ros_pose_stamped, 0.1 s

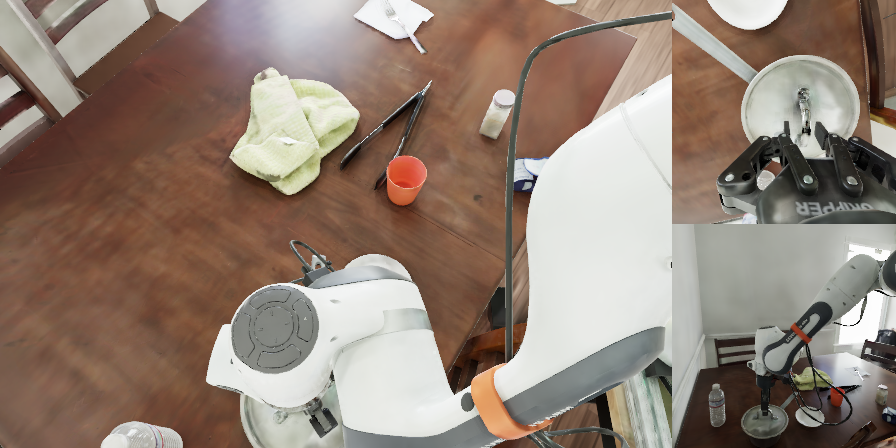R 594 148 130, 0 0 -100, -65 76 0, 40. Camera 539 233 825, 4 -46 -89, -100 -8 0
pose: {position: {x: 0.5940, y: 0.1478, z: 0.1295}, orientation: {x: 0.344, y: -0.939, z: -0.002, w: 0.002}}
gripper: {position: 0.0402}

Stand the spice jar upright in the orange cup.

pose: {position: {x: 0.5941, y: 0.1492, z: 0.1314}, orientation: {x: 0.344, y: -0.939, z: -0.001, w: 0.001}}
gripper: {position: 0.0401}
